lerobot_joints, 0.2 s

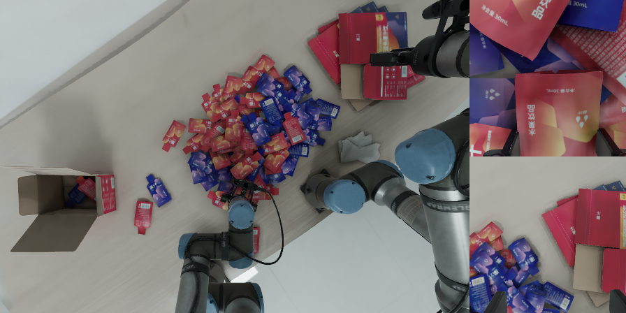R joints -103 -56 -106 -83 84 15, 294 -541 439, 40 -22 -89, -49 -87 0, 88. L joints -127 -87 -142 -40 91 17, 191 -2 27, 2 -2 -100, -81 -59 0, 68. Camera 302 -66 999, 4 -3 -100, -60 -80 0
{"right_j1.pos": -102.9, "right_j2.pos": -55.6, "right_j3.pos": -106.4, "right_j4.pos": -82.9, "right_j5.pos": 83.9, "right_j6.pos": 14.8, "right_grip.pos": 100, "left_j1.pos": -126.8, "left_j2.pos": -86.7, "left_j3.pos": -142.4, "left_j4.pos": -40.3, "left_j5.pos": 90.8, "left_j6.pos": 17.0, "left_grip.pos": 77}

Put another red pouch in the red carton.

{"right_j1.pos": -102.9, "right_j2.pos": -55.6, "right_j3.pos": -106.4, "right_j4.pos": -82.9, "right_j5.pos": 83.9, "right_j6.pos": 14.8, "right_grip.pos": 100, "left_j1.pos": -126.8, "left_j2.pos": -86.3, "left_j3.pos": -142.3, "left_j4.pos": -40.6, "left_j5.pos": 90.8, "left_j6.pos": 17.0, "left_grip.pos": 70}
